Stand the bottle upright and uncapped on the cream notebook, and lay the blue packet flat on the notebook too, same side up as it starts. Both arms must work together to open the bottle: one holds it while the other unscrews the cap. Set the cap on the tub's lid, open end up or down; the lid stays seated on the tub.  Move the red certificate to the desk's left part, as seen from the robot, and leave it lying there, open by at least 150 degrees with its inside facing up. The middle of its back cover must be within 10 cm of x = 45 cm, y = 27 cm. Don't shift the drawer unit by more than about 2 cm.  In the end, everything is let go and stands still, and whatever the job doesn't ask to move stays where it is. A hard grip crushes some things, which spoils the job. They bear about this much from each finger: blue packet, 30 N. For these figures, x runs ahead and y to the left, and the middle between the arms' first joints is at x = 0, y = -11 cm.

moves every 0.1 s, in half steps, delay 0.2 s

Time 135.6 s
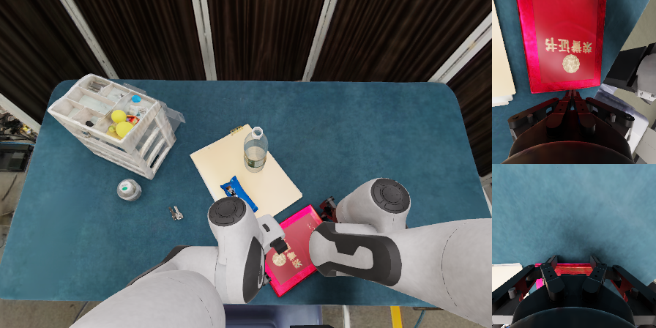C569 R560712282497600498554500416070e562553225 L508708252520593470550464421002e458555216

R485498485 L516504507
R485498485 L516504507
R483498486 L516504507
R483498486 L516504507
R483498486 L516504507
R483488486 L516494507
R485480485 L516484507
R472466486 L506472511499500503499
R461454487 L495458512
R441446489 L475444516
R425442489 L458430519499500498499
R409446489496502500500 L440422520
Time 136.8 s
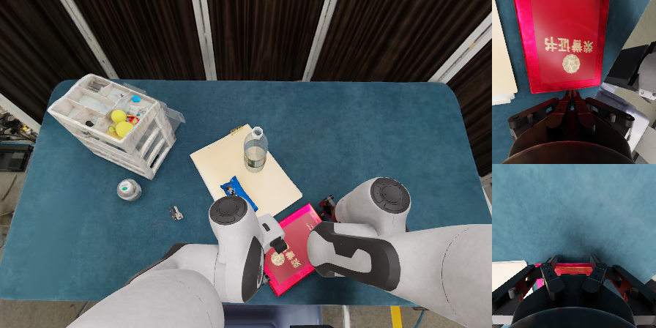C569 R558707283497600500553501415070e560551221 L505707253518594469550465421002e456554215

R397450488 L428418519501500497499
R405460486496504500500 L435424515
R404464487494504501500 L433428512
R400466489494504501500 L433432512502502495499
R398466493494504501500 L431434511502502495499
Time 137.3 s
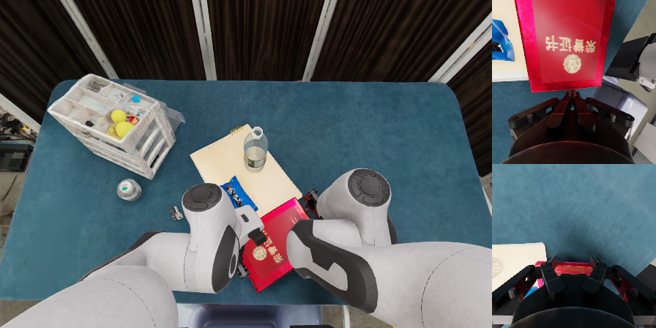C569 R545699285498600501553502415070e553548213 L491700256517593469550465421002e447550211

R388470496494504501500 L424440512503504494499
R383474499495504503500 L418446513503504494499
R387480498495504503500 L423452510503504494499
R384488498495504503500 L422458509504502495499
R382492497493502504500 L420464508504502495499
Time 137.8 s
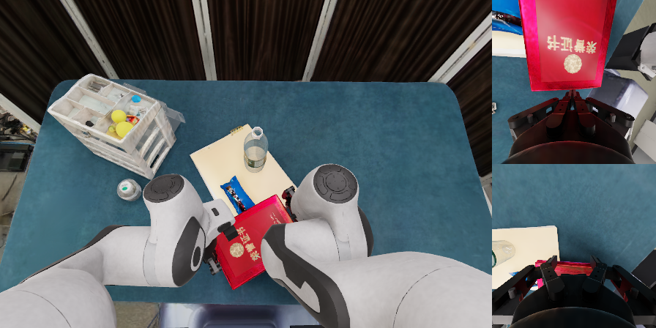C569 R529695285498600501552502415070e550547209 L475695258517593468550464421002e438547206

R385498499492502502500 L426468507504502495499
R381502500492500502500 L422470504503504496499
R379504501492500502500 L420472503503504496499
R384506500492500502500 L424472503503504496499
R379506501492498502500 L421474502503502494499
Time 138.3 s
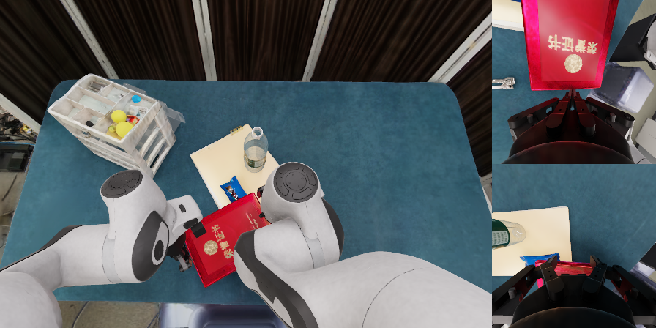C569 R513693285498600501550502414070e547548211 L459694259516593468549464421002e432546203

R376506500492498502500 L420474501503502494499
R380506498493498504500 L424474499504502495499
R379506496493498504500 L422474495
R376506495493498504500 L421476493
R382506494494498501500 L427476492
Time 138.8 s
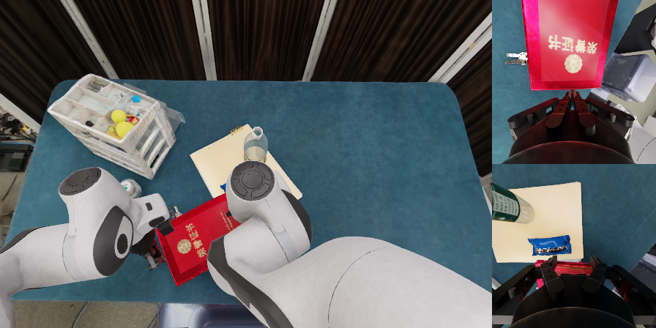C569 R496693286498600501550502413070e545550217 L442694260517593468549464421002e427546202

R377504493494498501500 L424476491
R376504491494496501500 L421478489
R382504492494496501500 L426478491
R379504492495496503500 L423478490
R377504493495496503500 L423476490
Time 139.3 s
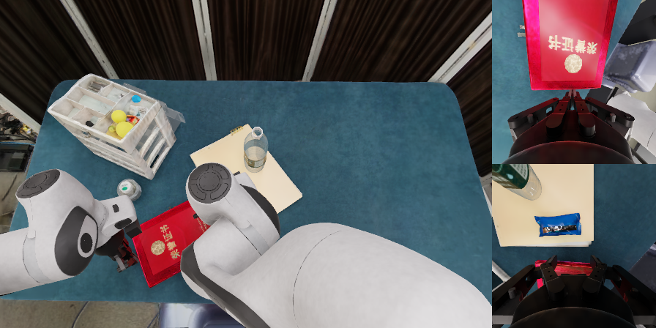C569 R480693284498600501550502413070e541553222 L425694259517593469549464420002e424546200

R382506494495498503500 L429476491
R380506493494496501500 L426478491
R376506495494496501500 L424478491501500497499
R381504495495496503500 L429480491
R376504495495496503500 L424484491
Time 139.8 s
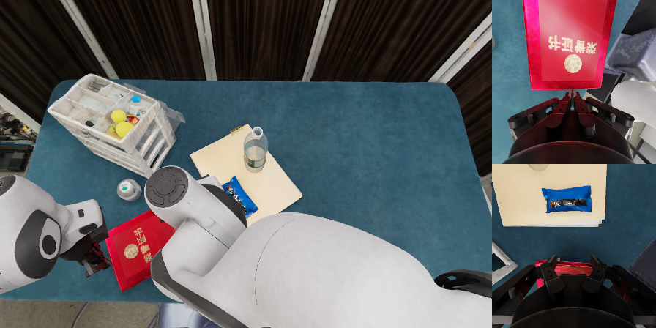C569 R463693282498600500550501413070e536556228 L409693257518594470549465420002e421546199

R374504495495494503500 L423486490
R379504496496494502500 L428490490496500497499
R375504496496494502500 L425492489
R373504497496494502500 L423494488
R377504497495492503500 L428494490497500499499
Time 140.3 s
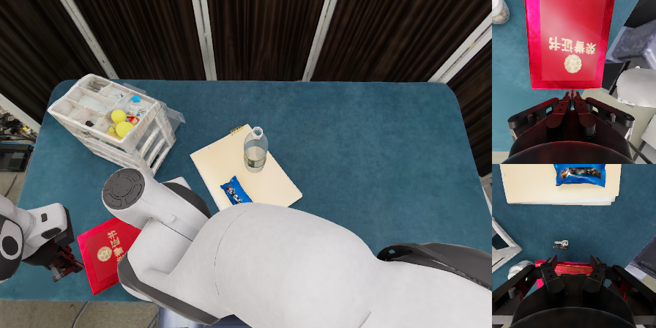C569 R447693281498600500551501414070e529561233 L393691255519594471551466421002e419547200

R374504499495492503500 L426494491
R373504502495492503500 L424494491496500497499
R378504503496492502500 L432494492
R375502510496492502500 L431494495495496496499
R374502515496490502500 L432496497495494496499
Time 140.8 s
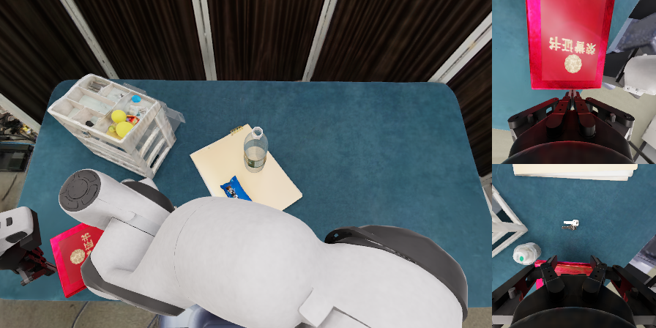C569 R430694280499600499554500416070e521568237 L376691253518594472552467421002e417548205

R380502518497490504500 L441498501496492493499
R379502526497488504500 L443498504496492493499
R380504530496488502500 L444500506496490493499
R387502531496486502500 L449500507496490493499
R384510534495484503500 L450508509496488493499
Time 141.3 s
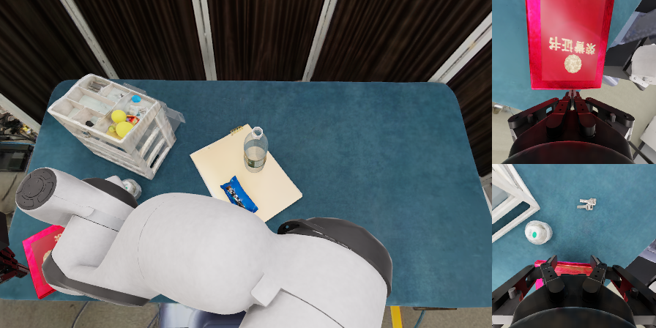C569 R413694282499600500557500418070e512578240 L360691253518595473556467424002e416550213

R383518537495480503500 L449518512495486491499
R398522534496482505500 L463520511497488490499
R402530534496482505500 L466528512497490490499e474534560
R406536533496482505500 L469534515497490490499e470538558
R414538531495482503500 L478540514497490490499
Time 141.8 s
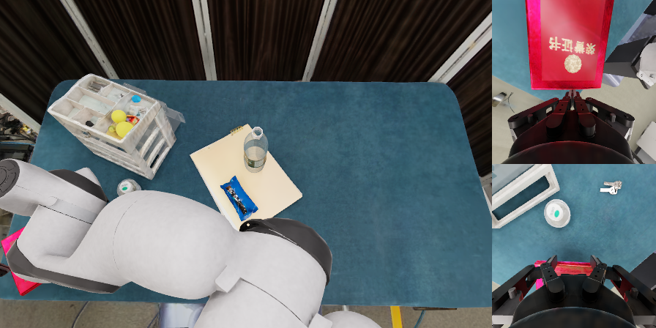C569 R398696286499600500562500421070e502592241 L348693254519595474562467428002e413555223

R424540528495484503500 L485542515497492490499
R443540520496486505500 L499544514498494492499
R459540516496488505500 L510544515500496491499
R473534513496490505500 L517540514502498492499
R478526510496492505500 L518538513502498492499
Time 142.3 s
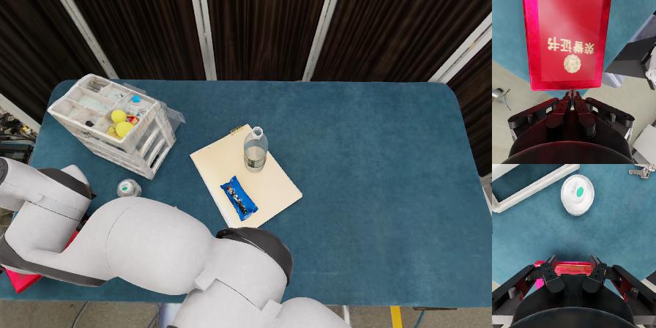C569 R389705290500600500566500424070e494607241 L341700254521594473565466432002e409561232

R482518508496492505500 L518534513503500494499
R482512508496494505500 L517530511503500494499
R485506510496494505500 L514526508503500494499
R489504513497494506500 L509522504503498494499
R494504517498494505500 L506518499504498495499
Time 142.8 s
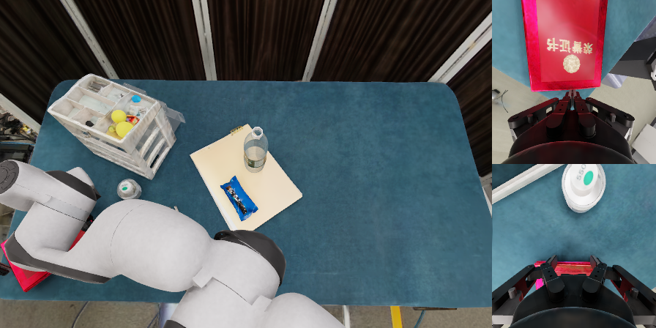C569 R389710290500600499566499425070e492612241 L341705254522593472564465432002e407564236

R498504522498494505500 L502516495
R505502525498494505500 L497510490
R509502529498494505500 L492506486
R514496533497494504500 L490502485
R518492536497494504500 L487498484
